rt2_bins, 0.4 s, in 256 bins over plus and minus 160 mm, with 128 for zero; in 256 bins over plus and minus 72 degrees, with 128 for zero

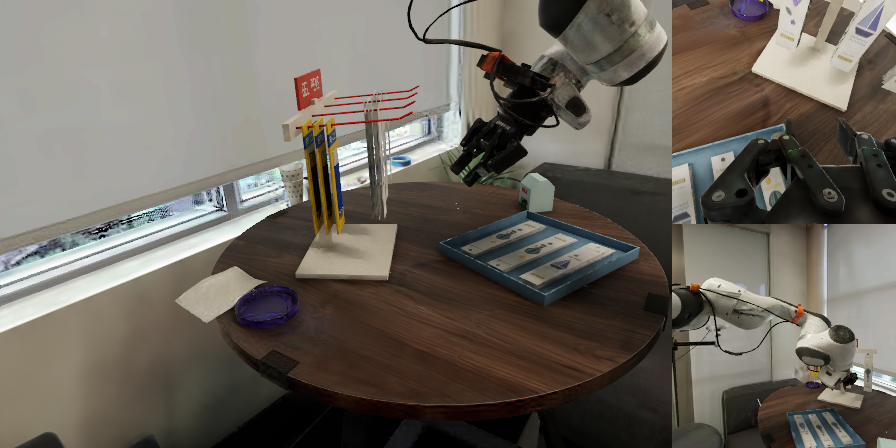R 682 -48 139, 48 53 -70, 82 -56 14, 47. Camera 302 626 386, 67 -63 -39, -71 -70 -9

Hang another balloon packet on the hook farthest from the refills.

0 110 120 102 105 145 136 119
